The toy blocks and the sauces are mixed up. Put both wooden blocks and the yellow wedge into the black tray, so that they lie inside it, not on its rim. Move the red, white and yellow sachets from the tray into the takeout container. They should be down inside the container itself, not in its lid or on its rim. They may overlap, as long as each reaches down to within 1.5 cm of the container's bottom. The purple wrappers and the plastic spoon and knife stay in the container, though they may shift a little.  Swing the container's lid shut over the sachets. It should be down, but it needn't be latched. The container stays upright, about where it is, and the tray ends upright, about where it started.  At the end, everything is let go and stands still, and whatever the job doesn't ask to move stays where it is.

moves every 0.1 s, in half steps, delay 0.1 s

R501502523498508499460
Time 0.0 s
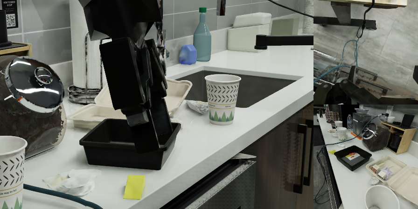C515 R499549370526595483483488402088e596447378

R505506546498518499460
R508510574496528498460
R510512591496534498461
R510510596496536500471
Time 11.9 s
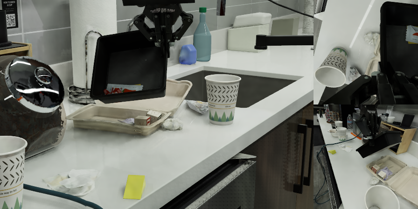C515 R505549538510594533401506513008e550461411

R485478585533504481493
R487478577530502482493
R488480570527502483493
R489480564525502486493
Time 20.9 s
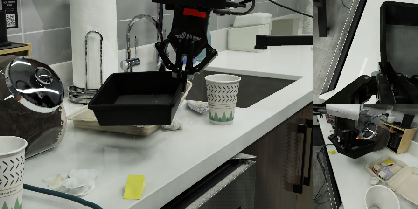C515 R512566502482594470403489523008e554460414

R477564463472496524493
R470566480484496517493
R469552490493496512493
R466544496496496512493
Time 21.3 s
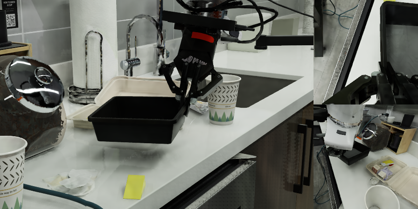C515 R513576497478588459404488525008e551464419

R467536503501496512493
R470532509502498513493
R473528513502498513493
R475522514502498513493
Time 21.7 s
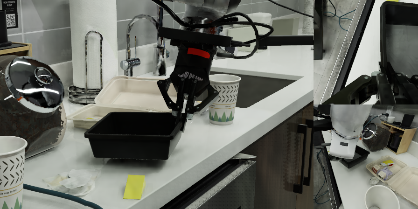C515 R511583496478588457404488525008e549467421

R477518513503498511493
R475514514503500511493
R475512514503500511493
R473512513503498511493
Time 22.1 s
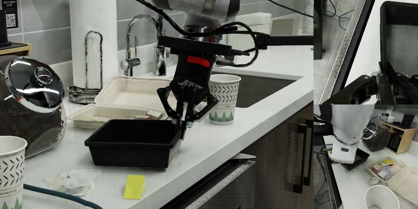C515 R511586496478588457404488525008e547469422

R476510512503498511493
R476508512503498511493
R477504513503498511493
R477502513503500511493
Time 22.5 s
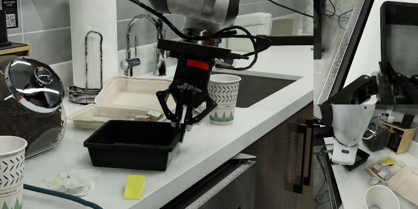C515 R510587497478588458404487524008e547469422

R478502511503500511493
R478502511503500511493
R482500509502498508493
R487498507502498505493
